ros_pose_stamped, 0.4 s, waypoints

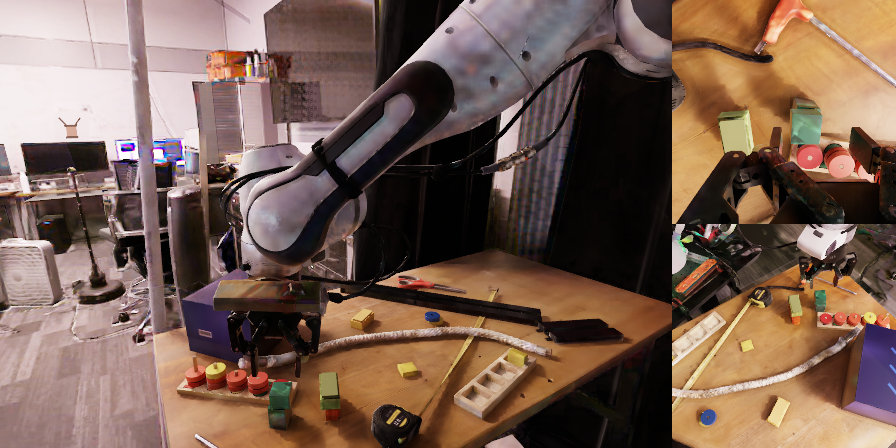R 580 196 101, 0 4 -100, 70 72 3, 59. Camera 136 475 469, 71 -66 -25, -69 -73 -2
pose: {position: {x: 0.5804, y: 0.1962, z: 0.1007}, orientation: {x: -0.376, y: -0.926, z: -0.019, w: 0.007}}
gripper: {position: 0.0594}

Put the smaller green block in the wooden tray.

pose: {position: {x: 0.5844, y: 0.1911, z: 0.0600}, orientation: {x: -0.389, y: -0.921, z: 0.000, w: -0.001}}
gripper: {position: 0.0602}
